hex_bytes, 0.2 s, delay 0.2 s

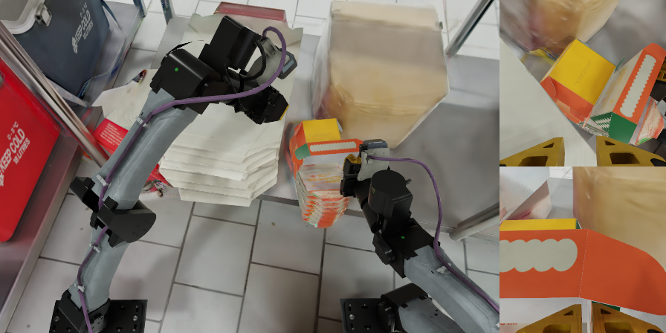R 232 708 358, -10 35 93, 99 1 10, 1. L 53 578 409, 66 71 24, 58 -29 -76, 14. Camera 875, 0 90 43, 100 0 0

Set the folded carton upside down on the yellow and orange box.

7FB7FA7FF80B8007E6FFF8027FE7FA7F78067FADB4
